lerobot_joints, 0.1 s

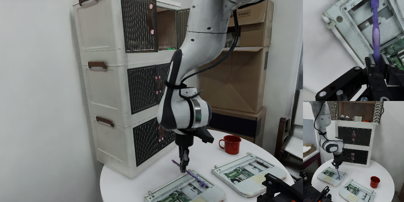R joints 12 53 -3 -117 34 168 -80, 524 61 99, 1 7 -100, -84 54 3, 13. Camera 18 501 580, 82 -50 -26, -53 -84 -6
{"j1.pos": 12.4, "j2.pos": 52.5, "j3.pos": -3.2, "j4.pos": -117.3, "j5.pos": 34.0, "j6.pos": 168.3, "j7.pos": -79.8, "grip.pos": 14}

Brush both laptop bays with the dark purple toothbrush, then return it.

{"j1.pos": 9.6, "j2.pos": 48.8, "j3.pos": -0.1, "j4.pos": -124.8, "j5.pos": 35.8, "j6.pos": 173.2, "j7.pos": -83.3, "grip.pos": 0}
